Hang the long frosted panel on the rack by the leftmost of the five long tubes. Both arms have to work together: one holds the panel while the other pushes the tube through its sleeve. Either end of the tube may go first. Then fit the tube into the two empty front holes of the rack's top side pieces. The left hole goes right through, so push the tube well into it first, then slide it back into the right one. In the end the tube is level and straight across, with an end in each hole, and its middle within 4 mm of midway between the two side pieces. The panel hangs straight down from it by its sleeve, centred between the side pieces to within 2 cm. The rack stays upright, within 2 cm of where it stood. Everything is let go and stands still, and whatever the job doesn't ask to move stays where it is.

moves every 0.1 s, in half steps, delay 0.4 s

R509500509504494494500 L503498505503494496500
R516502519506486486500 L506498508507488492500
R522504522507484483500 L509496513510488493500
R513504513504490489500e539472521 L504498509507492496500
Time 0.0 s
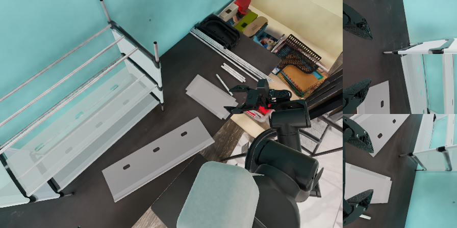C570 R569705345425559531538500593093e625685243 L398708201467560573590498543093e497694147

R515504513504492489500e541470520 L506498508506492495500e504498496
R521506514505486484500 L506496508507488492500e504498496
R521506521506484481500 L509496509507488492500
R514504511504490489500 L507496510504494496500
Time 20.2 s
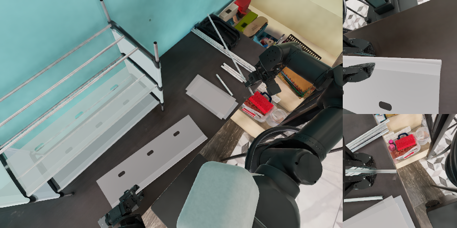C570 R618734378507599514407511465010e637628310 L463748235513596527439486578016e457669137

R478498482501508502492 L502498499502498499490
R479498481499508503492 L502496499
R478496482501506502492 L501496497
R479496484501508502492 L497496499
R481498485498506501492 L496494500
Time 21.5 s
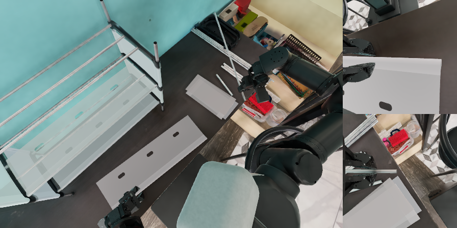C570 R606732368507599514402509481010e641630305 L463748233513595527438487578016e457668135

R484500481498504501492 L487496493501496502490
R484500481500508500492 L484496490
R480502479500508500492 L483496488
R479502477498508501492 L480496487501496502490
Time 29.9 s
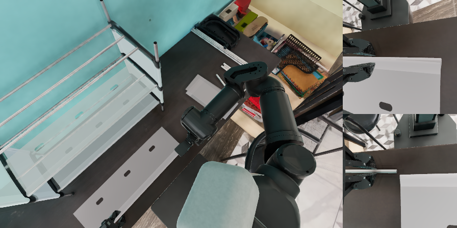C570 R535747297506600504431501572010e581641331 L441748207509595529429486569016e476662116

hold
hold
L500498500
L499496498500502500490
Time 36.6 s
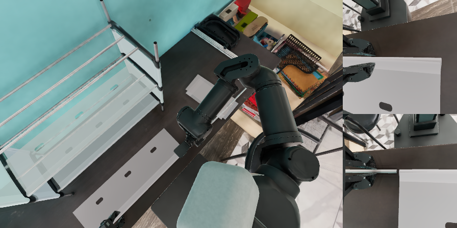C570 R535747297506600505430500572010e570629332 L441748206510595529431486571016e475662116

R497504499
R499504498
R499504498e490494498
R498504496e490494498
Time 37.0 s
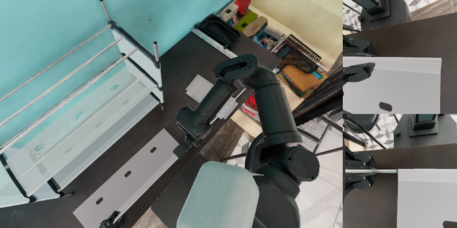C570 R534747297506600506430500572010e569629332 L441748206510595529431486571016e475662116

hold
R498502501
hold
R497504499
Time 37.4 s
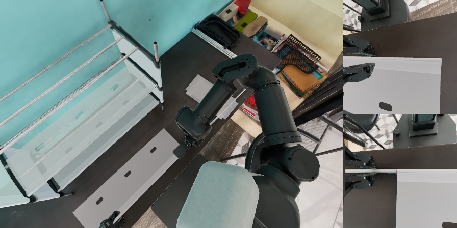C570 R534748296506600505430500572010e569629331 L441748206510595529431486571016e475662116

R497504499
hold
hold
hold
hold
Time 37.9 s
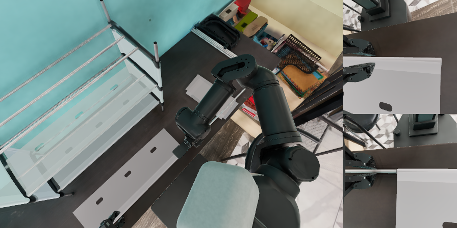C570 R533748296506600506430500572010e568628331 L441748206510595529431486571016e475662116

hold
R497502499
R496502497
R496502497
R498504496
R498504496
R496504497
R496504497
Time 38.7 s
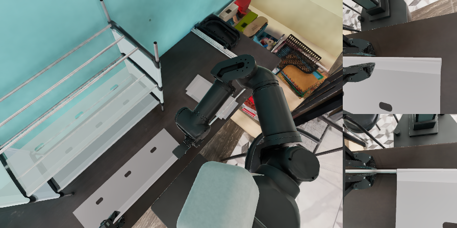C570 R533748296506600506430500572010e568629331 L441748206510595529431486571016e475662116

R496504497
R496506496
R496506496
R496506496
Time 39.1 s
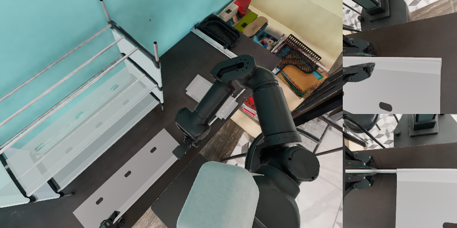C570 R533748296507600506430500572010e567629331 L441748206510595529431486571016e475662116

R495504494
R495502494
R491500491
R490500489
R491502491
R495502494
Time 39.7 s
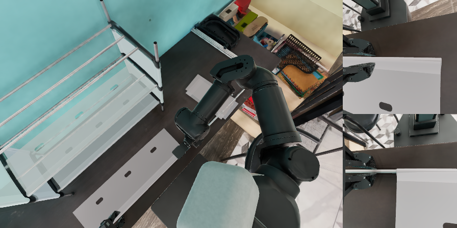C570 R533748296507600506430500572009e567629331 L441748206510595529431486571016e475662116

R496502496
R496502496
R496502496
R496502496
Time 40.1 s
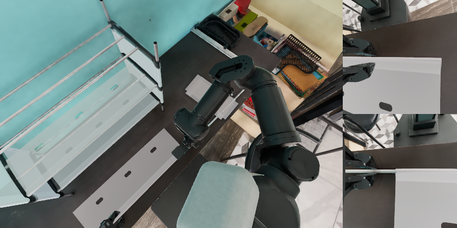C570 R533748296507600506430500572009e566629331 L441748206510595529431486571016e475662116

R496502496
R496502496
R496502496
R496502496
R496502496
R496502497
R496502497
R487500488
R479500479
R473502473
R482502482
R482502482
R479502479
R478502478
R482502482
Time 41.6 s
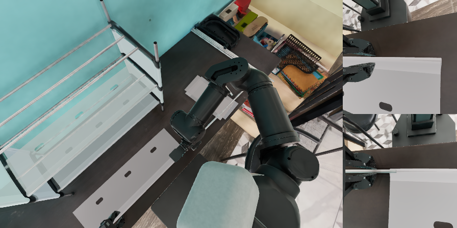C570 R530748293507600506430500572010e562630330 L441748206510595529431486571016e475662116

R487502487
R491502491498500501516
R495502494498500501516
R497500495498500501513
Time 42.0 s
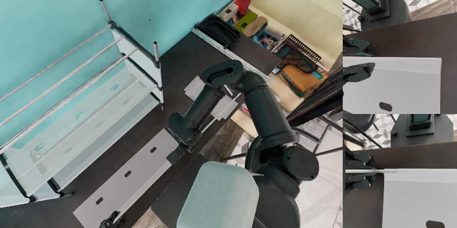C570 R527748290507600506430500572010e558631328 L441748206510595529431486571016e475662116

R499498498500500500505
hold
hold
hold
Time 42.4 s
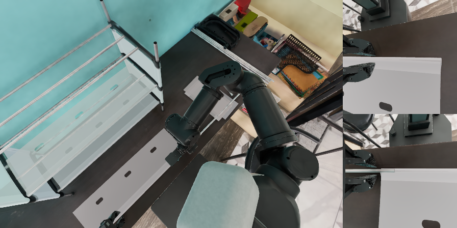C570 R525749289506600506430500572021e557632328 L441748206510595529431486571016e475662116

R507490505
R513482512
R513476516
R509480513e512472505
R512486514e514474506
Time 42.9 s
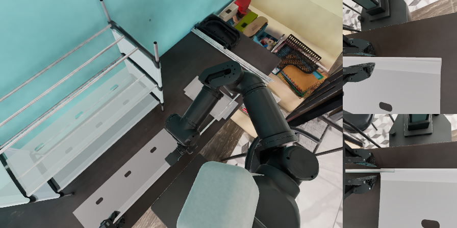C570 R525748289506600506430500572024e557631328 L441748206510595529431486571016e475662116

R517488521
R521488523
R520488521
R520488521499500503500
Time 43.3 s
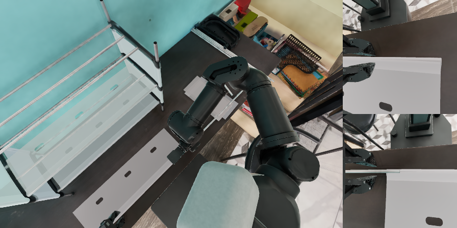C570 R528745291506600505430500572024e561628330 L441748206510595529431486571016e475662116

R518488522
R520488521
R514490515
R514496515
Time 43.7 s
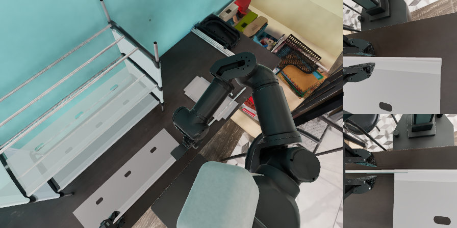C570 R532742295506600505430500572024e566625331 L441748206510595529431486571016e475662116

R519498520
R521500521
R521500521
R521498521
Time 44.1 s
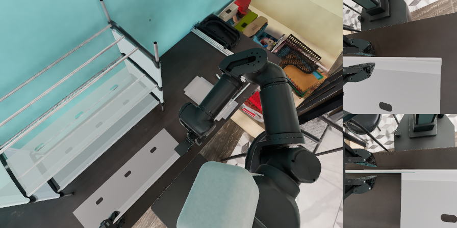C570 R535741298505600505430500572024e573622332 L441748206510595529431486571016e475662116

R521498521
R520500521
R515500517
R517498516
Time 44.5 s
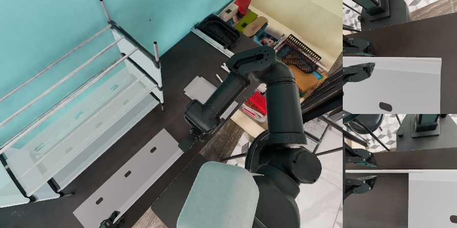C570 R539741302505600505430500571024e579621333 L441748206510595529431486571016e475662116

R518498518
R521500521
R521500521
R521498521
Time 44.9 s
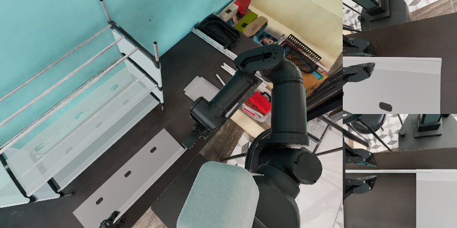C570 R543741306505600505430500571024e585619333 L441748206510595529431486571016e475662116

R521498521
R521500521
R516500514
R514498515
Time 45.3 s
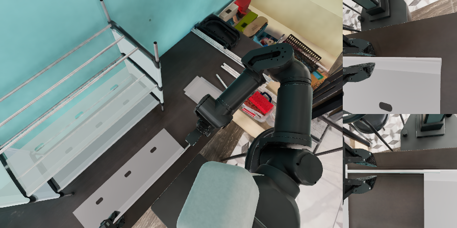C570 R547741310505600505430500571024e591618332 L441748206510595529431486571016e475662116

R516498519
R522500522
R523500520
R521500521
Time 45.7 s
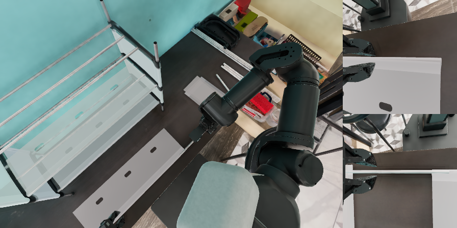C570 R551741314505600505430500571024e597616331 L441748206510595529431486571016e475662116

R521498521
R522498522
R515500517
R515500517
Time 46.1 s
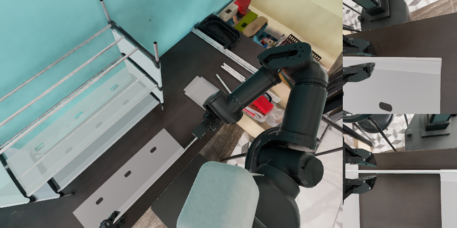C570 R555741318505600505430500571024e603615330 L441748206510595529431486571016e475662116

R517500521
R521500523
R521500525e533500486
R521498523e533500486
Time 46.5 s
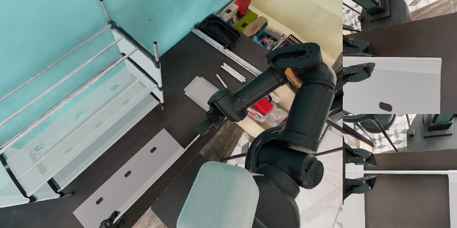C570 R559741321505600505430500571024e608614328 L441748206510595529431486571016e475662116

R520500521
R521500523
R516500519
R516498519
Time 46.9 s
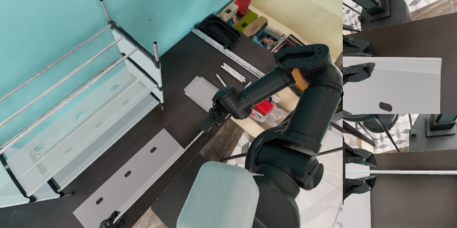C570 R563741325505600505430500571024e613613326 L441748206510595529431486571016e475662116

R517498521
R522498527
R522500527
R522500527
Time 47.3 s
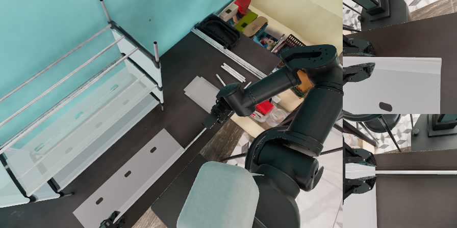C570 R567741329505600505430500571024e616611324 L441748206510595529431486571016e475662116

R521498525
R521498525
R517498521
R517500521
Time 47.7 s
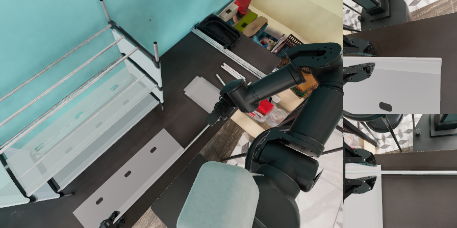C570 R571741332505600504430500571024e617608323 L441748206510595529431486571016e475662116

R518500522
R521498525
R521498525
R522498527
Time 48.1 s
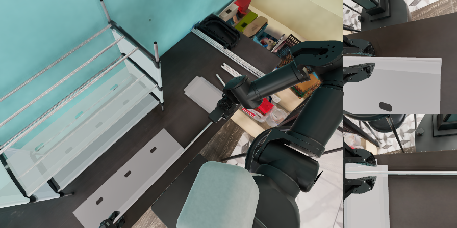C570 R575741336505600504430500571024e617605322 L441748206510595529431486571016e475662116

R522500527
R522500527
R516498519
R516498519
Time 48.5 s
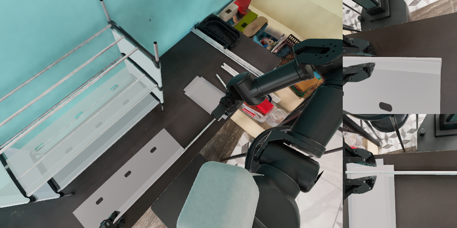C570 R579742340505600504430500571024e617603322 L441748206510595529431486571016e475662116

R518498522
R522500527
R522500527
R521498525
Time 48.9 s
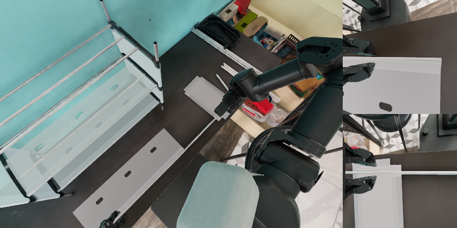C570 R582742344505600504430500572024e617601321 L441748206510595529431486571016e475662116

R521498525
R521498525
R516498519
R516498519e509504496
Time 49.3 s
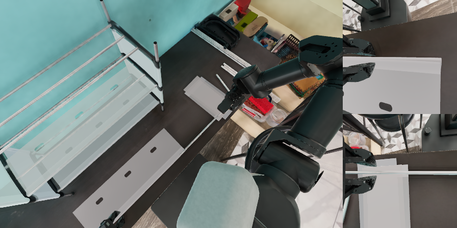C570 R586742348505600504430500571024e617601321 L441748206510595529431486571016e475662116

R519500520e512506496
R521500523
R522500522
R522500522
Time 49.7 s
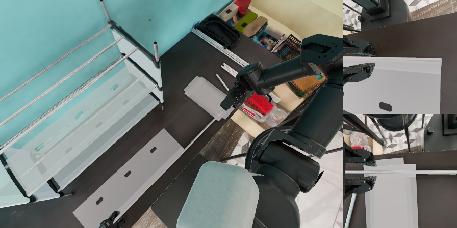C570 R590742352505600505430500571024e618600320 L441748206510595529431486571016e475662116

R522500522
R521500523
R516500519
R517500516
